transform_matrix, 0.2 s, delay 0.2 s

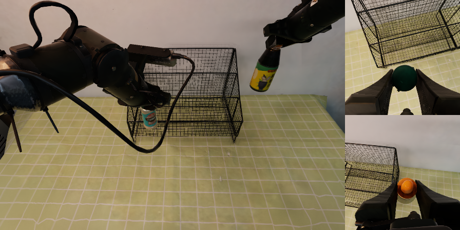R 469 -225 324, 64 10 -76, 14 -99 -1, 30. L 345 103 238, 51 -14 -85, -27 -96 0, 34. Camera 9 32 546, 69 2 -73, 0 -100 -2
right matrix: 0.755 0.143 0.640 0.469 0.103 -0.990 0.101 -0.225 0.648 -0.010 -0.761 0.324; gripper: 0.030
left matrix: 0.818 -0.269 0.508 0.345 -0.230 -0.963 -0.139 0.103 0.527 -0.003 -0.850 0.238; gripper: 0.034

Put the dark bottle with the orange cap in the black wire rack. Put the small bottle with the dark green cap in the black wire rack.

right matrix: 0.717 0.246 0.652 0.458 0.177 -0.969 0.172 -0.171 0.674 -0.008 -0.738 0.358; gripper: 0.020
left matrix: 0.824 -0.276 0.495 0.363 -0.240 -0.961 -0.136 0.108 0.514 -0.007 -0.858 0.245; gripper: 0.024
